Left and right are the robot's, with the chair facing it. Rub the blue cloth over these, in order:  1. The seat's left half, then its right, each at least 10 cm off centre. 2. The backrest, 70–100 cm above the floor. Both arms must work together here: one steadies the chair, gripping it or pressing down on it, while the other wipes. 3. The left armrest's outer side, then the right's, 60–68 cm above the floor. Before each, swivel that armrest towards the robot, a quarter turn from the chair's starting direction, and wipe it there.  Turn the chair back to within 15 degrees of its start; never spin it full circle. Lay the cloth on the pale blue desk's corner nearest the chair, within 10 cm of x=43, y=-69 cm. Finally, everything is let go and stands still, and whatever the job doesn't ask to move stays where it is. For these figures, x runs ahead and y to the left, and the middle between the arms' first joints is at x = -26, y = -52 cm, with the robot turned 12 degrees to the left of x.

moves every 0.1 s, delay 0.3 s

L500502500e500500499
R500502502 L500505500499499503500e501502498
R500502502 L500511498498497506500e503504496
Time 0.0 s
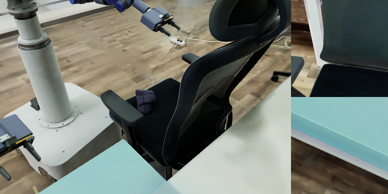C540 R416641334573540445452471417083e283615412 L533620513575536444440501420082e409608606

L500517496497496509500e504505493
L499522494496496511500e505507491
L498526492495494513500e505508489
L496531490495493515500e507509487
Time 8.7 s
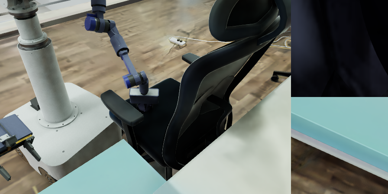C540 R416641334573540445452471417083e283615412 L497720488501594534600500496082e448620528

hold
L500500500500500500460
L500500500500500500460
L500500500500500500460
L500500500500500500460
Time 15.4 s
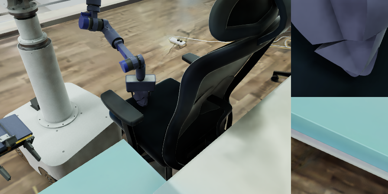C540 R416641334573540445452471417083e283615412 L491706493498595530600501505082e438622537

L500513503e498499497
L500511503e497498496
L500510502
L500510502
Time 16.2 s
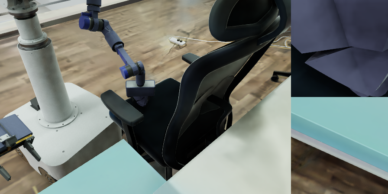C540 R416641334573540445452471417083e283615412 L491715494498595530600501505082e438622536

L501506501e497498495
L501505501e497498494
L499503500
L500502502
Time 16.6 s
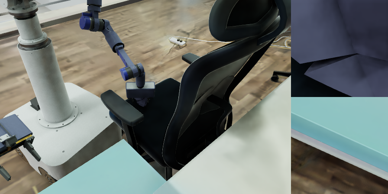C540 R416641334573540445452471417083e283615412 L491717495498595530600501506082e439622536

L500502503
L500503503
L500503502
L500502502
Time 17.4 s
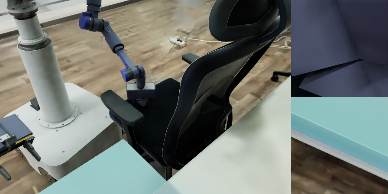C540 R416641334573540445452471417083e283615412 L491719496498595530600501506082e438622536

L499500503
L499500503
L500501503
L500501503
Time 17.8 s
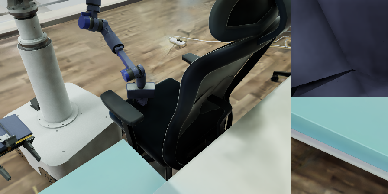C540 R416641334573540445452471417083e283615412 L491720498498595530600501506082e437622536

hold
hold
hold
hold
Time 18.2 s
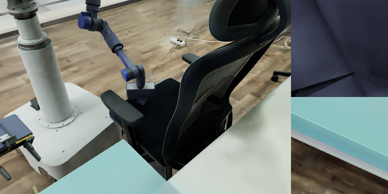C540 R416641334573540445452471417083e283615412 L491720498497595530600501506082e436622536

L501500500
L503500500498500500500
L504500501
L504500501498500500500
L502500500
L501500502499500500500
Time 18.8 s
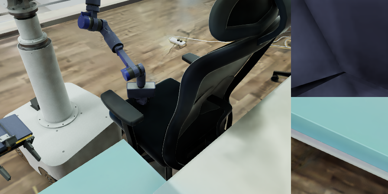C540 R416641334573540445452471417083e283615412 L492720499498596529600501506082e436622537

L501500503498500500500
L501501503
L500501503498500500500
L501500503
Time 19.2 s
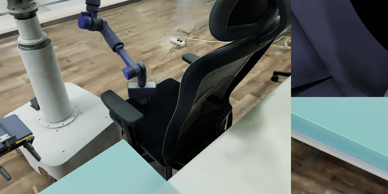C540 R416641334573540445452471417083e283615412 L492720499498596526600501505082e435623538

L500500502
hold
hold
hold
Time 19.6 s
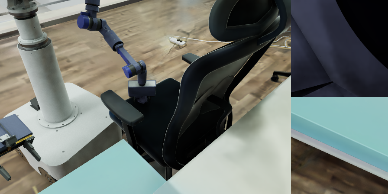C540 R416641334573540445452471417083e283615412 L493720500498597524600501505082e434623540

hold
hold
L500500502502496500500
L500500503505492500500
L500500502504494500500
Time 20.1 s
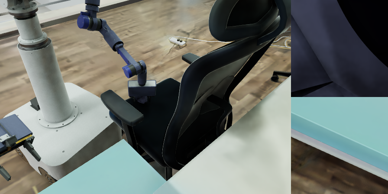C540 R416641334573540445452471417083e283615412 L493720500498597524600501505082e435623540

L500499501502494500500
L500500503502492500500
L500500501501494500500
L500500500500498500492
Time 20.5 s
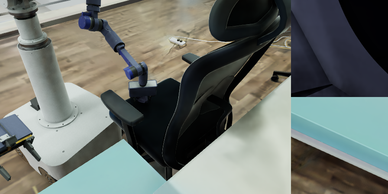C540 R416641334573540445452471417083e283615412 L493721502495596528599500515082e436623538

L500500500500500500492e498498495
Le498498495
hold
hold
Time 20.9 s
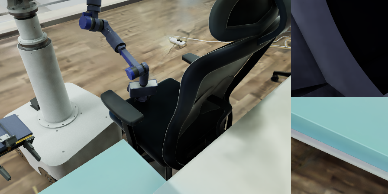C540 R416641334573540445452471417083e283615412 L492721503493595530598500522076e437623537

hold
L500500500500500500491
L500500500500500500491
L500500500500500500495
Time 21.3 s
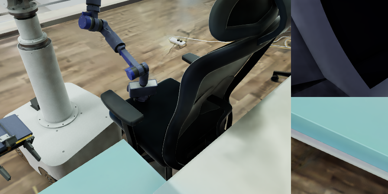C540 R416641334573540445452471417083e283615412 L492720502493595530598500521076e436622536

hold
hold
hold
hold
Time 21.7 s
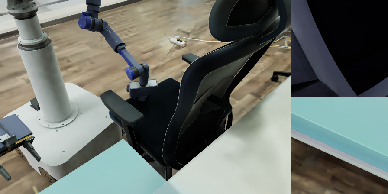C540 R416641334573540445452471417083e283615412 L492721503493595530598500522068e436622536

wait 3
L500500499500500500495
L501500498500500500495
L503499494
L504499490500501500500
L503499492
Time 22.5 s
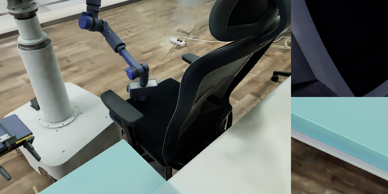C540 R416641334573540445452471417083e283615412 L493720502493595530598500521065e437622535

L503499493500503500500
L503499493500504500500e501497491
L503499493500503500500e501497490
L503499492500502500500
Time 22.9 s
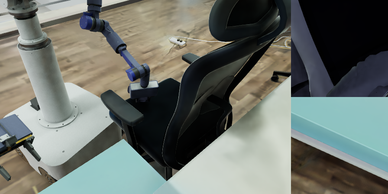C540 R416641334573540445452471417083e283615412 L494720499494595530598500519065e439622533

L503500494500502500500
L502500495500503500500
L501499496
L502499496500502500500
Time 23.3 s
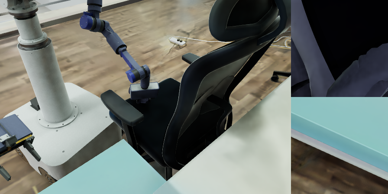C540 R416641334573540445452471417083e283615412 L495720497495595530599501515065e439621531

L502500496
L501500496500502500500
L502500497500503500500
L502500497
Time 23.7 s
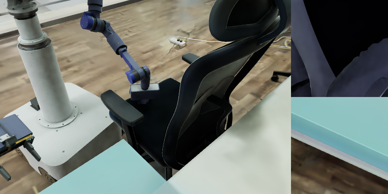C540 R416641334573540445452471417083e283615412 L496720495496595531599501512065e441621530

L501500496500502500500
L501500496
L502500497500502500500
L502500497500503500500
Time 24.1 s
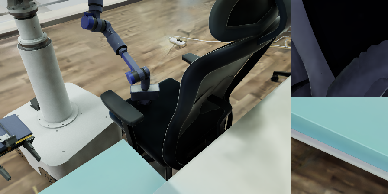C540 R416641334573540445452471417083e283615412 L496720493496595531600501509065e441621529

L501500496
L501500496500502500500
L502499497
L501499498500501500500
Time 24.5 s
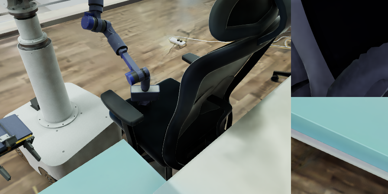C540 R416641334573540445452471417083e283615412 L497720492497595531600501505065e442620529

hold
hold
hold
hold
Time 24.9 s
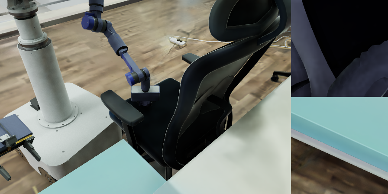C540 R416641334573540445452471417083e283615412 L497720491498595531600501503065e443620528

L503500500500509500494
L506500501500517500494
L507501503500518500500
L507501503500518499500
L507500503500518499500
